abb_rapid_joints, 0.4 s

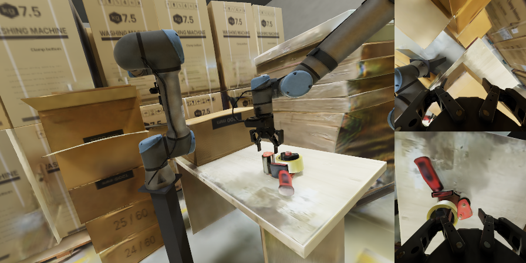R joints -2 -96 -121 -53 90 -64, 149 -26 97, 0 0 -100, 48 88 0, 70. L joints -54 -71 -104 -95 90 -60, 361 578 350, 0 0 -100, 100 9 0, 88. Camera -558 -22 370, 90 40 -19, 37 -91 -19
T_ROB_R: MoveAbsJ [-1.8,-96.4,-120.7,-53.1,90.2,-64.2], vmax, fine, tool0;
T_ROB_R: g_MoveTo 70.3;
T_ROB_L: MoveAbsJ [-53.8,-70.7,-103.9,-95.3,90.2,-59.9], vmax, fine, tool0;
T_ROB_L: g_MoveTo 87.6;

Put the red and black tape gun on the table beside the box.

T_ROB_R: MoveAbsJ [-1.9,-98.1,-122.0,-50.1,90.2,-64.4], vmax, fine, tool0;
T_ROB_R: g_MoveTo 30.2;
